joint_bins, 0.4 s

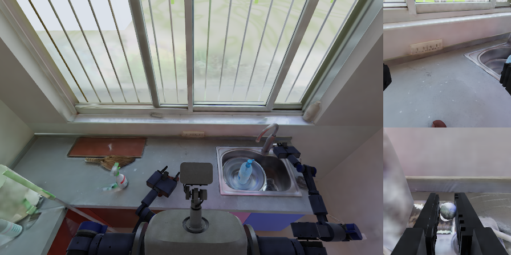R joints -39 38 86 -81 66 25 -15, 726 -638 136, 93 3 -37, 3 -100 -1, 11. L joints 57 96 -50 -126 19 44 -7, 426 146 250, 87 -46 -18, -47 -88 0, 81. Camera -97 4 1215, 68 2 -74, 2 -100 -1

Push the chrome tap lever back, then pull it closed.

109 130 140 117 113 123 143 17 128 128 128 128 128 128 128 254
